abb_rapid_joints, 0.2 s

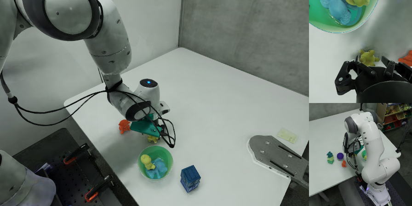R joints -1 45 0 -127 3 172 -30, 502 -17 24, -1 0 -100, -44 90 0, 87. Camera 179 -394 726, 50 53 -68, 72 -70 -2
MoveAbsJ [-1.1,44.9,-0.4,-127.2,3.1,171.6,-29.8], vmax, fine, tool0;
g_MoveTo 87.4;

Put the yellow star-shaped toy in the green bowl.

MoveAbsJ [-1.0,44.9,-0.5,-127.1,2.2,171.5,-29.7], vmax, fine, tool0;
